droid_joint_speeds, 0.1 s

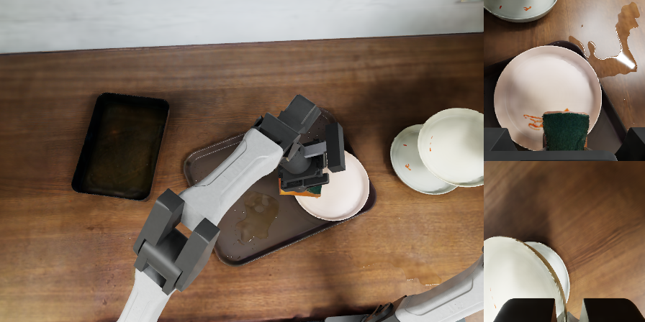R joints -53 120 106 -59 -23 -11, 306 -554 130, 47 3 -88, -54 -78 -32, 2. L joints -43 130 110 -51 30 48, 321 -124 84, -14 -56 -82, -99 12 9, 39. Camera 50 33 926, 36 -4 -93, -7 -100 1

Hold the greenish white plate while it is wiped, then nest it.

[0.00, -0.02, -0.08, 0.07, 0.00, -0.01, 1.00, -0.01, -0.01, -0.08, 0.09, 0.00, -0.01, 1.00]
